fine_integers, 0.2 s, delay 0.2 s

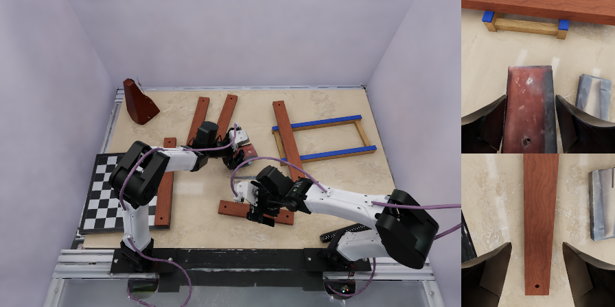R 154 -73 58, 11 53 -84, 99 -14 5, 72. L 370 -20 63, 29 -85 -43, -95 -30 -5, 63. Camera -159 -1 963, 51 2 -86, 0 -100 -3
15364,-7262,5765,-20446,-18097,-6473,7208,36952,-2035,6286,17940,-13583,11689,6250

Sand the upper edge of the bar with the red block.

16604,-4736,6535,-20722,-18011,-6979,7154,36819,-1948,6081,18014,-13562,11591,2157
